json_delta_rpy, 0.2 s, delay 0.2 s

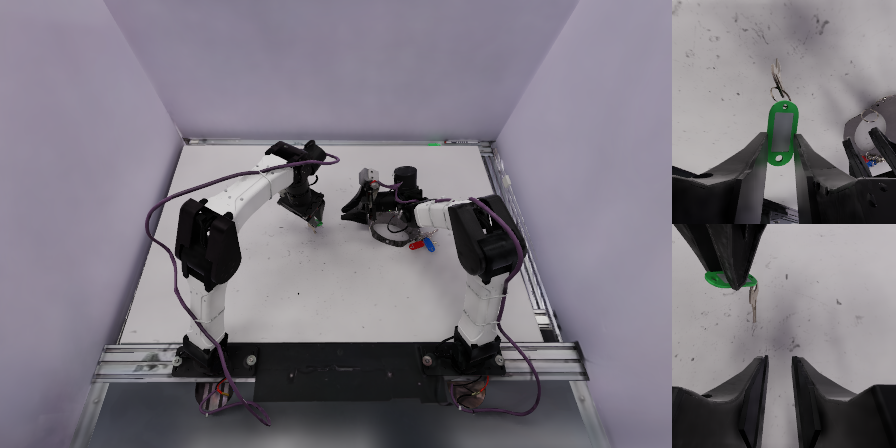R 381 -20 105, 3 99 -16, 100 -3 -3, 17. L 345 66 121, 9 -3 -100, 81 -58 9, 21. Camera -110 11 854, 52 -1 -86, -1 -100 0

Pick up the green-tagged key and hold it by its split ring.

{"right": {"position": {"x": -0.2, "y": 0.2, "z": 0.4}, "rotation": {"roll": -0.2, "pitch": -0.1, "yaw": -0.1}}, "left": {"position": {"x": 0.4, "y": -0.5, "z": -0.6}, "grip": 0.00}}
